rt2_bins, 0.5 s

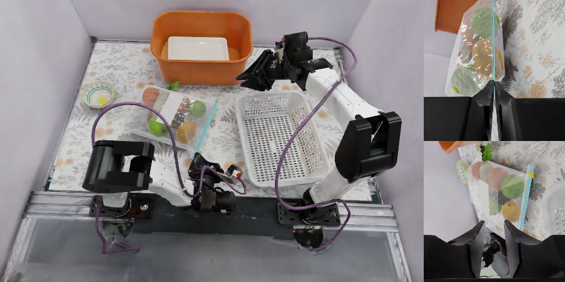R 375 -73 217, 44 69 -57, -18 -56 -81, 25. L 165 59 70, 99 -7 -15, -16 -43 -89, 2. Camera -180 20 853, 46 0 -89, 4 -100 2

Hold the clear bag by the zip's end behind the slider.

0 128 128 128 129 129 128 183 128 128 127 127 128 128 177
